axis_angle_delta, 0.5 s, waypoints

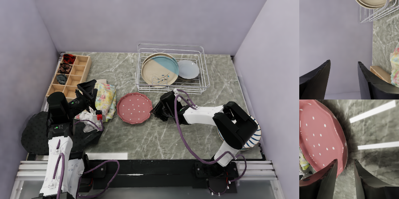R 290 -25 39, 58 36 -73, -28 -76 -59, 31. L 282 240 277, 70 -70 -12, -17 0 -99, 50. Camera -187 50 964, 51 -4 -86, -1 -100 4

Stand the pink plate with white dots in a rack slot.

right position: 1.0 2.0 -1.5; rotation: 0.65 -0.36 -0.67 1.6; gripper: 3.2
left position: 0.0 0.1 0.0; rotation: -0.85 -0.53 0.05 0.5; gripper: 5.0
